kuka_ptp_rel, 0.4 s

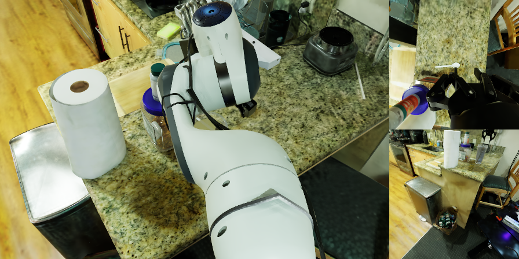R joints -24 23 22 -78 -24 114 -121, 733 -141 211, 23 -25 -94, -84 -55 -6, 55. Camera 155 9 824, 64 -4 -77, -7 -100 -1

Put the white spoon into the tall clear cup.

PTP_REL {A1 -3.29, A2 4.52, A3 0.35, A4 4.05, A5 10.70, A6 -1.88, A7 5.10}
GRIP(54.4)
